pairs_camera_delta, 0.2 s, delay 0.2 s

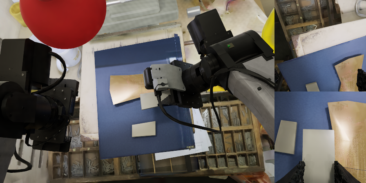R 59 13 563, -57 34 75, -12 -93 34, 35. L -151 54 515, 9 15 98, 11 -98 14, 93. Camera 710, -15 -35 -92

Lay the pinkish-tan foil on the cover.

R: position x=-30 y=-21 z=+3 rotation rx=-1.6 ry=+0.8 rz=+1.4 grip=-4 | L: position x=-51 y=-20 z=+23 rotation rx=+0.2 ry=+2.3 rz=+1.1 grip=+1
